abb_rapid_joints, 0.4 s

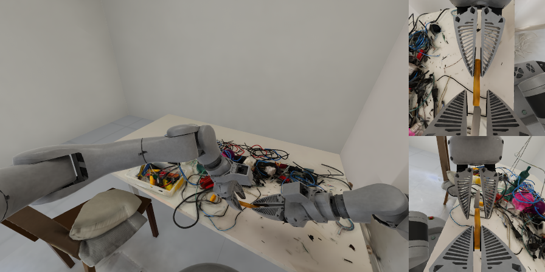R joints -109 -59 19 -131 19 -20 42, 276 -165 98, 46 63 -62, 88 -38 27, 13. L joints 8 34 78 -117 -4 50 -57, 300 -114 93, 9 -45 -89, -90 35 -27, 41. Base. Camera -118 24 617, 87 0 -49, 0 -100 0
T_ROB_R: MoveAbsJ [-108.5,-59.0,18.9,-130.7,18.7,-19.7,41.6], vmax, fine, tool0;
T_ROB_R: g_MoveTo 13.2;
T_ROB_L: MoveAbsJ [7.9,33.5,77.8,-117.1,-4.3,50.1,-56.5], vmax, fine, tool0;
T_ROB_L: g_MoveTo 41.1;
Set_base [0.0,0.0,0.0];

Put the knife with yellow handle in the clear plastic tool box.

T_ROB_R: MoveAbsJ [-108.5,-59.1,18.9,-130.7,18.7,-19.8,41.8], vmax, fine, tool0;
T_ROB_R: g_MoveTo 0.0;
T_ROB_L: MoveAbsJ [8.3,33.1,78.0,-116.5,-4.1,49.6,-56.2], vmax, fine, tool0;
T_ROB_L: g_MoveTo 0.0;
